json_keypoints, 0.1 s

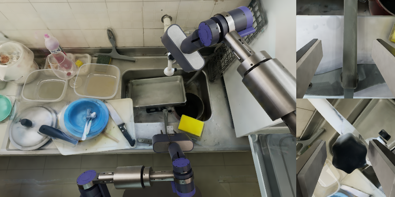R 727 7 321, 41 13 -90, -67 -63 -40, 41. L 477 7 59, 49 2 -87, 4 -100 0, 48. Camera 318 110 914, 37 -1 -93, -1 -100 1
{"right": {"points": [677.0, -8.4, 429.6, 747.2, 26.3, 333.6, 706.4, -12.3, 309.4]}, "left": {"points": [417.3, 4.4, 163.7, 477.8, -27.2, 59.3, 475.4, 41.0, 59.6]}}

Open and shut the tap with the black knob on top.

{"right": {"points": [676.9, -9.7, 430.6, 741.4, 19.8, 331.3, 711.8, -8.3, 313.7]}, "left": {"points": [419.3, 1.5, 158.2, 479.6, -27.1, 53.8, 477.4, 35.2, 54.1]}}
